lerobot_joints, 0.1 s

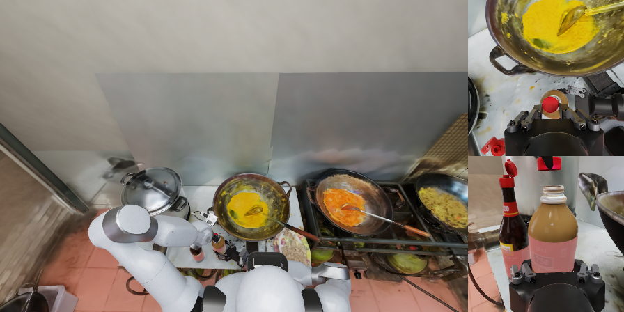R joints -31 62 -58 99 40 -4 18, 366 195 136, 52 78 -34, 83 -56 0, 69. L joints 89 59 -37 -137 -135 11 -19, 355 192 296, 33 -12 -94, -50 -86 -7, 30. Camera -83 59 1382, 68 3 -73, 2 -100 -2
{"right_j1.pos": -31.1, "right_j2.pos": 62.4, "right_j3.pos": -58.4, "right_j4.pos": 99.4, "right_j5.pos": 39.8, "right_j6.pos": -3.7, "right_j7.pos": 18.4, "right_grip.pos": 77, "left_j1.pos": 88.6, "left_j2.pos": 59.2, "left_j3.pos": -37.0, "left_j4.pos": -137.1, "left_j5.pos": -135.0, "left_j6.pos": 11.2, "left_j7.pos": -18.8, "left_grip.pos": 33}

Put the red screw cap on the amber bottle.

{"right_j1.pos": -31.1, "right_j2.pos": 62.4, "right_j3.pos": -58.4, "right_j4.pos": 99.4, "right_j5.pos": 39.8, "right_j6.pos": -3.7, "right_j7.pos": 18.4, "right_grip.pos": 32, "left_j1.pos": 90.0, "left_j2.pos": 59.7, "left_j3.pos": -38.0, "left_j4.pos": -137.0, "left_j5.pos": -135.6, "left_j6.pos": 10.3, "left_j7.pos": -19.7, "left_grip.pos": 0}
